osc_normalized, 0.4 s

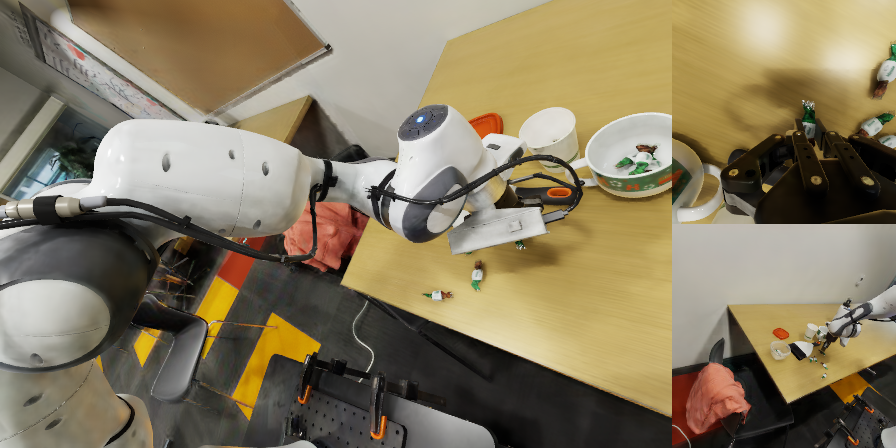R 525 -315 32, 2 -1 -100, -18 98 -1, 17. Camera 214 -519 636, 38 71 -59, 25 -69 -67

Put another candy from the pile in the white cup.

[0.345, -0.135, 0.333, -0.014, -0.005, 0.430, 0.99]
